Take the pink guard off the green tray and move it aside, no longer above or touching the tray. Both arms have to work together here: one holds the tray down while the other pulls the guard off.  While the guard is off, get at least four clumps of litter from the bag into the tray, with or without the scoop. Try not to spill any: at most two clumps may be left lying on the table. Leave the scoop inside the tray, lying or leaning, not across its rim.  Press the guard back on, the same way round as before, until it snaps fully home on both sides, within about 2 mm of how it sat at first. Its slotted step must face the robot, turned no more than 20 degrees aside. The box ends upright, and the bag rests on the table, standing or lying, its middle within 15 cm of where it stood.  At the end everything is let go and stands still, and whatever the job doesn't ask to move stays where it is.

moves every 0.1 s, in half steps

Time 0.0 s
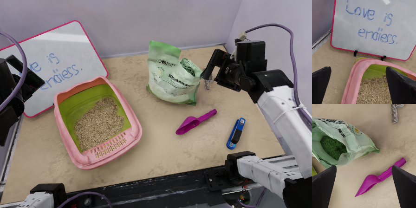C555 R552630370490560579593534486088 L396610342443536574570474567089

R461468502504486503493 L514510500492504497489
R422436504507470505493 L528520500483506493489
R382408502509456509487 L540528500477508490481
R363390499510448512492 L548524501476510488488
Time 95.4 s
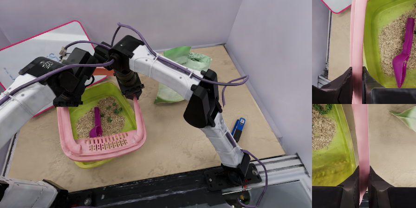C555 R479648360503594535594485532011 L422631341448571548585543529012

R509502493496500497540 L498494502503496509490
R509502495496500497540 L500492502500498516490
R502500498498498500513 L509496497488508522490
R502488502496494512509 L513498496485512520490
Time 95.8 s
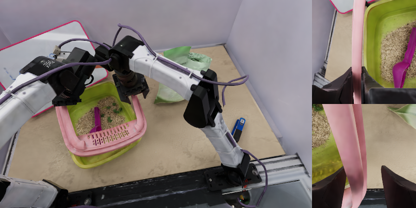C555 R480649359506594533593483531056 L419631343442567546581544539011

R502476502492488523500 L515496494483516518490
R501464504489484533500 L517490493485518516490
R491440509493480545500 L517488493485518518490
R482430509494478552500 L517490493482518522490
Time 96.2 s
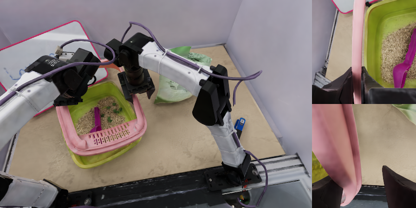C555 R484648359497597525594494534058 L420631343440566546580544541011

R483434505494476552500 L514492490480518527490
R483438505494474550500 L508492487478518527490
R483442505493474547500 L504490484478518525490
R483442505495474548500 L489508480482512513490
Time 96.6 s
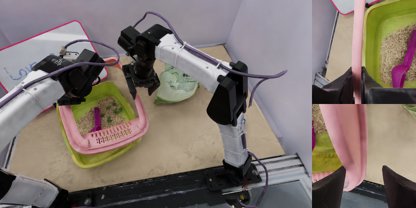C555 R484642359477596517591515539058 L421631344439564546579546541011

R485440506495474548500 L477528476485508504490
R485450504498478538500 L468548473486506496490
R481456503504482529500 L464560470490504486490
R469474503506484523486 L478560482495506477490
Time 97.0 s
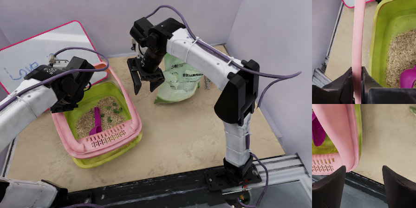C555 R486639361465593512587527541056 L412638340436565540575544548011

R462488508507486517486 L491562491498508471490
R461494514508488515483 L500564498498512473490
R458500520508490515493 L508562501498516475490
R456506523508490513489 L517554505495522483490
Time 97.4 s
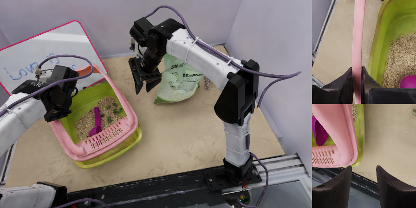C555 R485639361463592512586529542038 L406647338440570538575533557011

R454514525508490513493 L525546506492526489490
R451518527506490511489 L529530509491528493490
R451514529508490511493 L531518507491528495490
R451514529506490511489 L530510505490526496490
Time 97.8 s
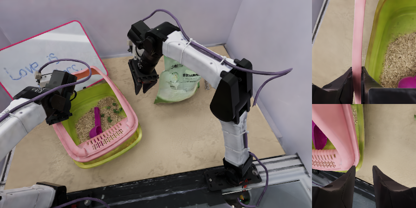C555 R482643364464593511586529542026 L406651338443571540576530557011

R451510529508490513492 L528506502488526498490
R451506529510490514488 L526508500486524498490
R451504529510490514493 L527508498486524498490
R451504529510490514491 L523508497486522500490
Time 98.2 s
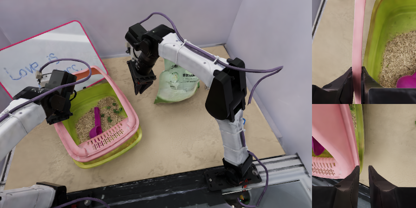C555 R480647366464593511586529542013 L407651339445573541579529555011

R451502529510490514495 L518506499490520500490
R454502525508490513500 L512504498491514503490
R456500523508490513493 L507502497494508501490
R456500522508490513493
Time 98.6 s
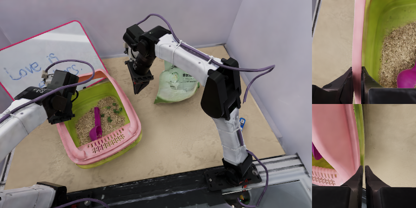C555 R478649368464592511586529542001 L409652339448574542582531548011

R458500522508490513500
R458498520508490513500
R461492518510490514500
R465490515510490514500
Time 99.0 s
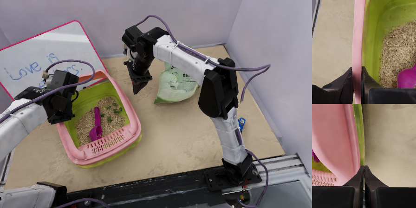C555 R477651369464592511586529542000 L409652338448574542583531547011

R468486513510490514500
R468488511508490513500
R470488510508492511500
R472488508506492511500
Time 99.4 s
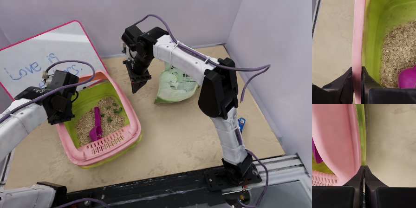C555 R475650370461591513584530544000 L409652338448575542583532547011

R477492506505494509500
R484496501503496505500
R492502497
R497502495
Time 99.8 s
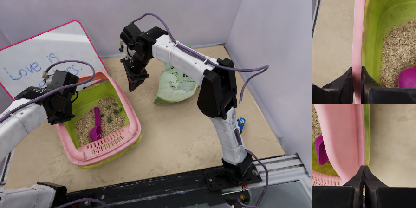C555 R472649371457589514582532547000 L409652338448575541583532547011

hold
R504502499
R504502499
R504502499
R504502499
R504502499
R504502501
R504502499
R504502499
R504502499
R504502499
R504502499
R504502499
R504502499
R504502499
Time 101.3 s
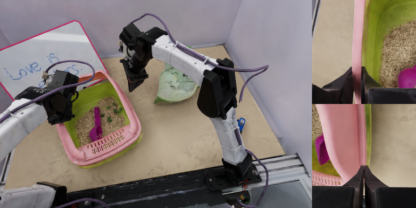C555 R472649371457589514582532547000 L409652338448575541582531547011

hold
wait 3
L504500499
L509502497496498499490
L509506497
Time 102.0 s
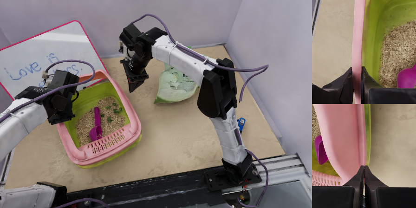C555 R472649371458590513582532547000 L410652338448575541582531548011

L507510497
R496508497500500498500 L503516494
R491520493503500496500 L503518492
R487530490505500493500 L503522492
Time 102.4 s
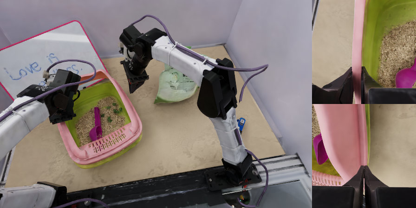C555 R473651370460591512583531547000 L410652339448575540582531548011

R482536487507498493500 L503528492
R475530494509498495500 L501532492
R474528500510500498500 L501536492
R475526506510502500500 L501536494
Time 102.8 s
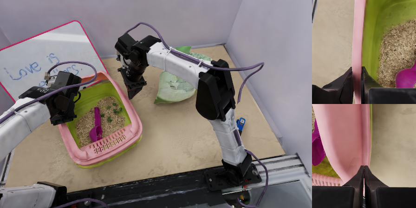C555 R471656366463592513584527548000 L410654338448575540582531548011

R477532506508502501500 L501534494
R477532506506502503500 L501528494
R476532508506502503500 L501524496
R476530508506500503500 L503526496
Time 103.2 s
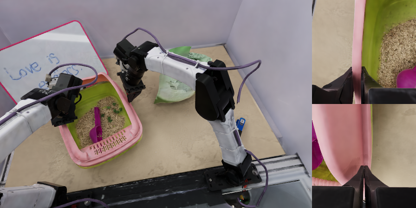C555 R470660366464592513584526548000 L410656338448575540582531548011

R478530509508500503500 L505530495498502500490
R479532507506500503500 L505534493
R481534507 L507536491496500497490
R480530509506500503500 L508538489
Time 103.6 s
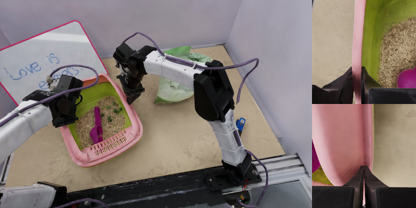C555 R469663365464592514584525548000 L411658338448576540582531548011

R482530511506500503500 L508540489
R482526509 L508536489
R483528507 L510536489494500497490
R483530507 L510536487495500495490
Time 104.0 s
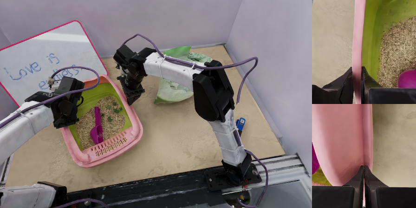C555 R469665365464592514584525548000 L411659338447575540582532548011

R483530507 L510536487495500495490
R485534508 L510534487495500495490
R485540508 L510534487495500495490
R483542507 L510534487495500495490
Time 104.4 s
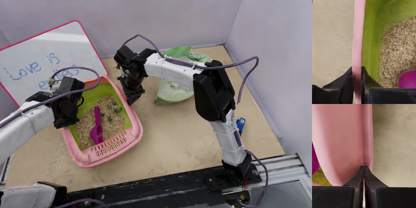C555 R469665365463592515584526548000 L411659338447575539582532548011

R483542507 L510534487495500495490
R483542507 L510534485495500495490
R485542508 L512532488495500495490
R485542508 L512532488495500493490
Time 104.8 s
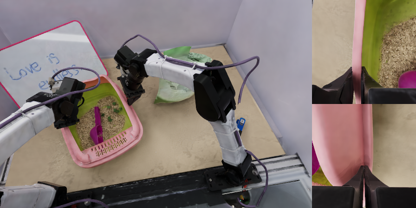C555 R469665365463592515584526548000 L410660338447575540581533548010

R485542508 L512532488495500493490
R485542508 L512532488493500493490
R485542508 L512532488493500493490
R485542508 L512532488493500493490
R487516508 L509524491495500495490
R488490510 L507516495496500497490
R495466507502498500514 L504508499498500500490
R499444504502498500505 L502500502
R518434487502498502507
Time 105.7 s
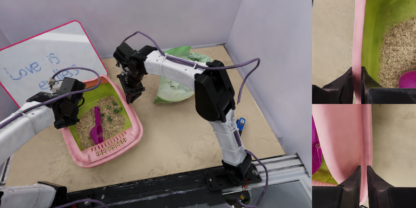C555 R470662366464592516585524547006 L410660338446575540581533548010

R529430470499498506500
R548428453499498506509 L503500505500504500490
R555420444498498510508 L503500507500508500491
R537436459500498510505 L503500507500508500491
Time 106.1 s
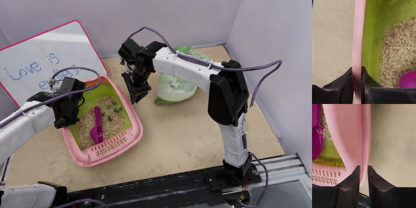C555 R477654360464592516584525548012 L410660338446575539581533548010

R534444461498500510507 L502500510500512500491
R535452459497500508506 L502500514500516500491
R530468464495500505505 L502500514500516500491
R534456463497500508507 L502500512500518500491
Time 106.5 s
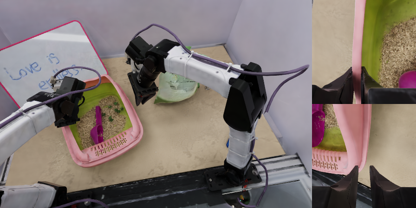C555 R482648354462591515584527547018 L411659339448574541583533545010

R532452464496500510507 L502500512500518498491
R532458462497500508505 L500500510500516498491
R530460464497498508507 L499500508500516498491
R523466469497498506506 L499500506500514500491
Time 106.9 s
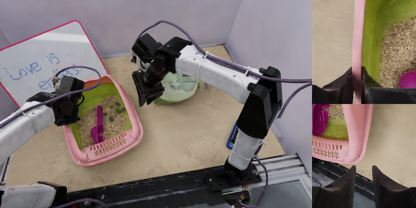C555 R487642349460590515583529547027 L411660341450574544585533541010

R520474473495498505505 L499500504500514500491
R518478476495498503500 L500498502500514498491
R515480480 L500498502500512498491
R513480482 L500500500500512498491
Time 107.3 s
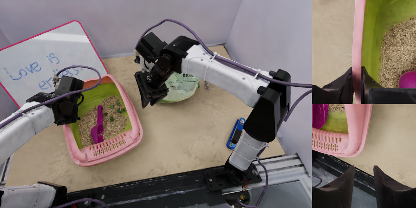C555 R490640346460591514583529547030 L411660342451574545586533539010

R511482483497500506500 L500500500500512498491
R506486487 L500498502500514498491
R503490492 L499498506498518498491
R499490496 L499498508498520498491
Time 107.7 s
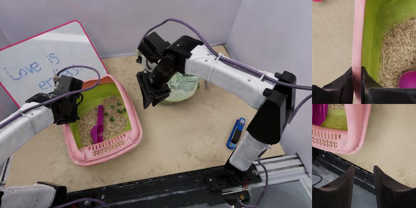C555 R491638345460590514583530547030 L411659343452574546587533537010

R498492498 L501498508498524498491
R496492497 L503498507500520498491
R498492498 L504498503500518498491
R498494498 L504498501500514498491
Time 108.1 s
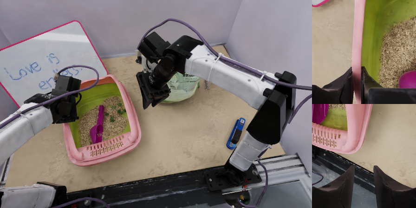C555 R491638344459590513583531547030 L411660344454574548588533533010

R500494500 L504498499500512498491
R500496502 L502498498500510498491
L503498496500510498491
L503498496500508498491
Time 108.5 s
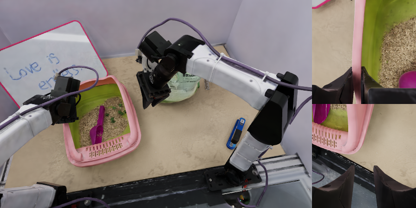C555 R491637344458590513582532547030 L411660343455574550589533530010

L502498498500506498491
hold
hold
hold
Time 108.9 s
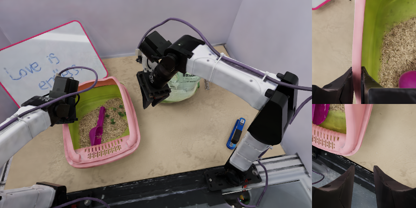C555 R491637344458590513582532547030 L411659343457575550590533528010

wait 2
L502502502
L500506502
L500506502500500500540
L500504502500500500540
L500504500500498500535
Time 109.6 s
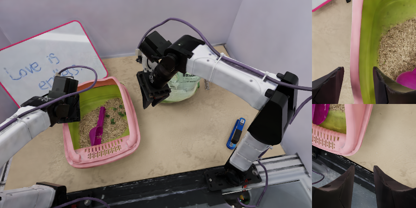C555 R491637344458590513582532547030 L412659344459574553591531528048

L495508493
L493510491495498505500
L493510491493498505500
L493508491495498505500
L493508491495498503500
L493508491495498503500
L493506493495498503500
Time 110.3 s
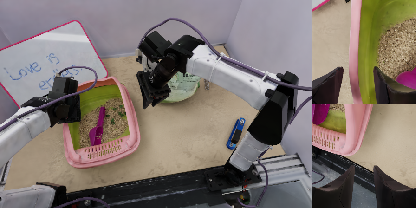C555 R491637344458590513582532547030 L412660344459575552591531528049

L495504495495498503500
L503480492
L512454488
L522426489
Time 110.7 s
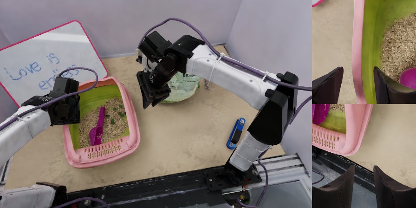C555 R491637344458590513582532547030 L411659342457576549590534527049

L529406494
L530406488503500492500
L528416478500500488500
L527426470495504479500
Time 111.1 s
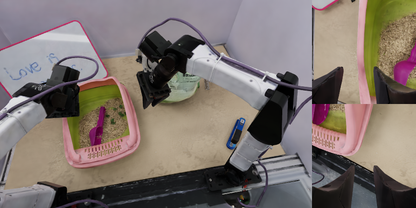C555 R491637344458590513582532547030 L415647342458576549591532527049

L534432467490508470500
L542436466487512464500
L546438465486514459500
L544442462484512457500
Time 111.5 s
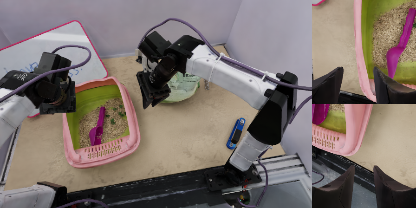C555 R491638344458590513582532547030 L418638339468582548594524523049

L545446460482514457500
L537462467487512466500
L530480476490510476500
L523494483492508485500
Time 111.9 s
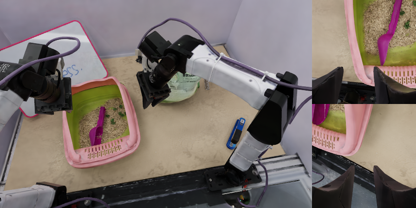C555 R491638344458590513582532547030 L422632335481588543597511519049

L518492491496506489500
L516490499500506490500
L514488502502506490500
L512488504503504492500
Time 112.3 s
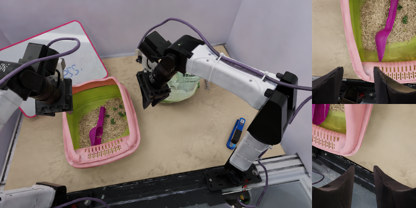C555 R491638344458590513582532547030 L423632334485589542598509518049

L508490503503504494500
L504496501
hold
hold
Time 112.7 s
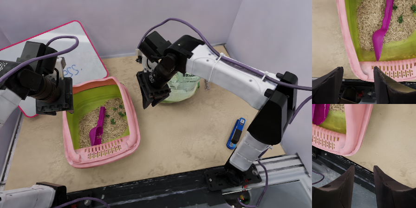C555 R491638344458590513582532547030 L424631334487590543598506516049

hold
hold
hold
hold
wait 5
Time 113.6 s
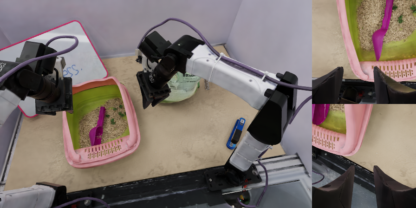C555 R491638344458590513582532547030 L424631334487589543599506516049

hold
hold
hold
